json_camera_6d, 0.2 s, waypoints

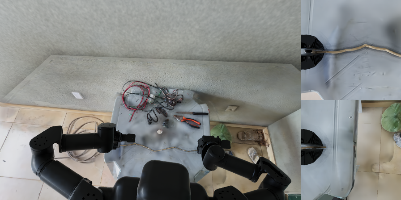R 315 325 1145, -2 45 89, -5 89 -45, 4. L -210 289 1152, -2 45 89, -5 89 -45, 4. Camera 1183, 2 -45 -89
{"right": {"position": [0.315, 0.325, 1.145], "rotation": [0.998, 0.055, -0.002, -0.050, 0.891, -0.451], "gripper": 0.004}, "left": {"position": [-0.210, 0.289, 1.152], "rotation": [0.999, 0.049, -0.008, -0.047, 0.891, -0.451], "gripper": 0.004}}

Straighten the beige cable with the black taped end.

{"right": {"position": [0.322, 0.329, 1.147], "rotation": [0.996, 0.085, -0.017, -0.083, 0.889, -0.451], "gripper": 0.000}, "left": {"position": [-0.216, 0.286, 1.155], "rotation": [0.996, 0.083, -0.015, -0.081, 0.888, -0.452], "gripper": 0.000}}
